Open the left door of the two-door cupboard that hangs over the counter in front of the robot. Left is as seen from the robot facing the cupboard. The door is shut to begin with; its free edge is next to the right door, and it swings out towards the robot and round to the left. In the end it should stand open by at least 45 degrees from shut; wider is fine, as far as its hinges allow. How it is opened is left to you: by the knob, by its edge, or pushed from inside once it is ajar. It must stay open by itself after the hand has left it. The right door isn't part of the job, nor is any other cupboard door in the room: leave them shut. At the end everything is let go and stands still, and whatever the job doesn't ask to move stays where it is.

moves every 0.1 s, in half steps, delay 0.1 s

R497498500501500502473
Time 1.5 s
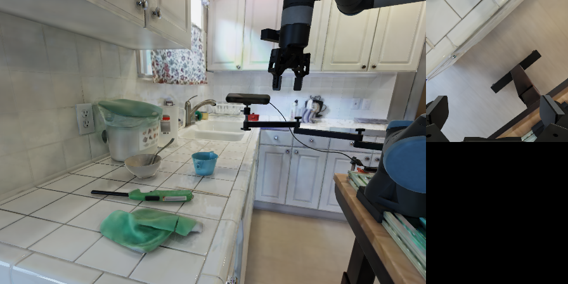C515 R553499405499600502583499555085

R497494500501500504473
R489480499505498519473
R480468498509496531490
R466444496514494553487
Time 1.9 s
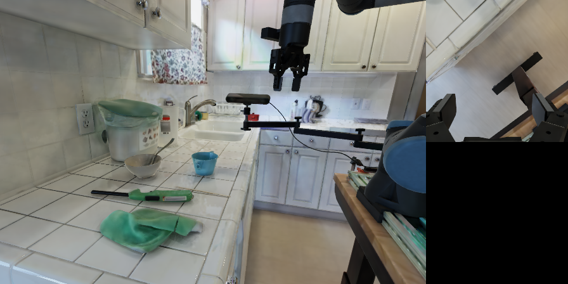C515 R552497405495600503583502556058

R455426495520492571500
R444408493523490587500
R437396494527488599500
R433386492529486604500
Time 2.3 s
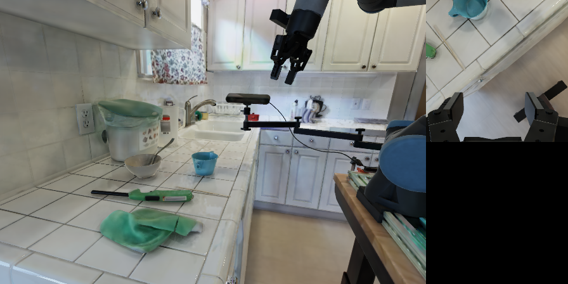C515 R546488404465593511577522559058

R433382492532486608500
R433380489532486608500
R434380491532486608500
R439386490529488602500
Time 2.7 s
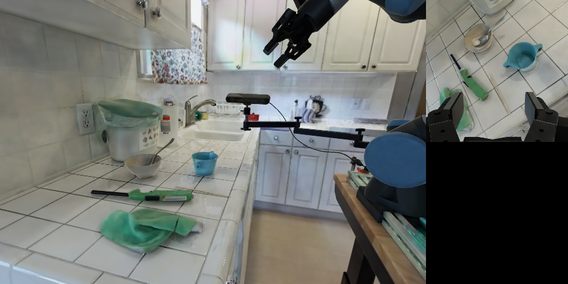C515 R537473404427566518558546567058

R443392489530488596500
R453408489526490584500
R462420487521490572500
R470440488516492556500
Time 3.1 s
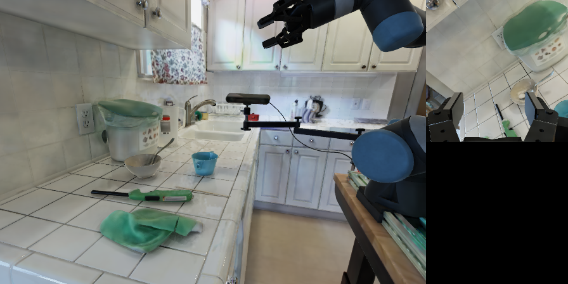C515 R530460403407531520535556575058

R477456490512494544500
R485474494508496529500
R489486496505496519500
R495496497501498512500
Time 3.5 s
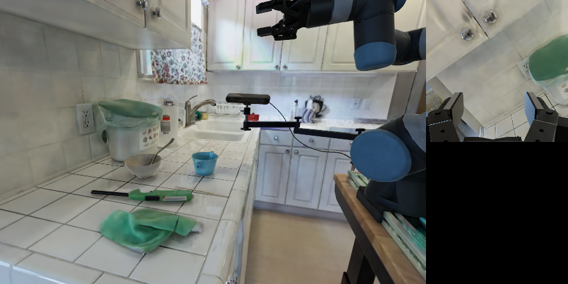C515 R528454402403513520523556579058

R496502498
R497504500
R499506498
R499506498
